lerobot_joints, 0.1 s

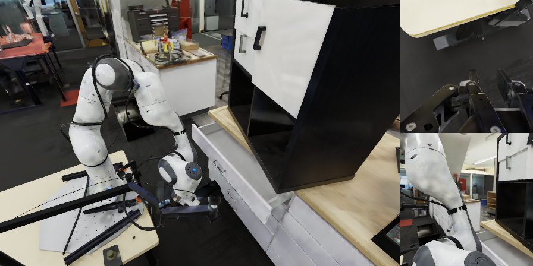R joints 5 27 -49 -144 29 137 -51, 217 -276 53, -28 24 -93, 35 93 13, 30. Camera 92 -775 919, 40 67 -62, 86 -51 -1
{"j1.pos": 4.8, "j2.pos": 27.1, "j3.pos": -49.0, "j4.pos": -144.1, "j5.pos": 28.8, "j6.pos": 137.0, "j7.pos": -50.9, "grip.pos": 34}

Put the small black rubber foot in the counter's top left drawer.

{"j1.pos": 11.2, "j2.pos": 27.1, "j3.pos": -55.4, "j4.pos": -152.2, "j5.pos": 16.9, "j6.pos": 145.2, "j7.pos": -53.3, "grip.pos": 34}
